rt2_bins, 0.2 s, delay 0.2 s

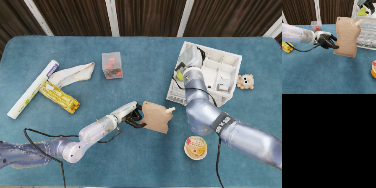R 581 -218 213, -3 -38 -93, 93 33 -17, 20, tips -20 101 112, -39 120 136, -37 82 86, -50 86 73, -62 84 60. L 404 -38 107, -35 -89 -30, 92 -27 -28, 12, tips 1 100 107, 21 116 138, 25 85 86, 40 87 72, 54 84 62. Camera 232 -14 857, 36 0 -93, 4 -100 1

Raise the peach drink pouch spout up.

0 109 136 140 124 118 146 188 128 128 128 128 128 128 128 128 128 128 128 128 128 128 128 128 128 128 128 128 128 255 128 128 128 128 128 128 128 128 128 128 128 128 128 128 128
